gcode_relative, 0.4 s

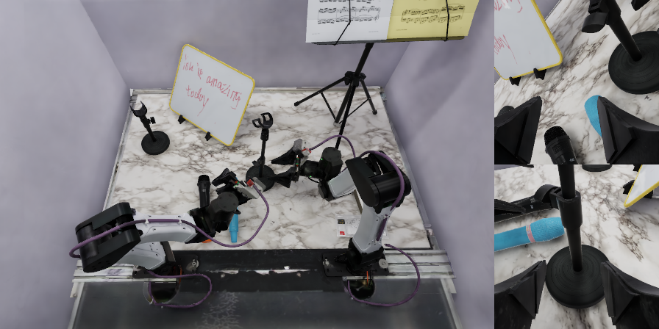R 306 -53 93, 21 98 -2, 98 -21 -6, 60. L 257 80 128, 93 -32 -19, -37 -70 -62, 61. Camera -165 35 949, 50 0 -87, -1 -100 -1

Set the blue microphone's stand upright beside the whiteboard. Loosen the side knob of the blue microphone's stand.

T1 G91 G1 X-0.1 Y0.0 Z-0.2 A-0.2 B0.1 C-0.2 S60.2
T2 G91 G1 X2.7 Y-7.6 Z4.4 A9.7 B-8.7 C-10.0 S60.3
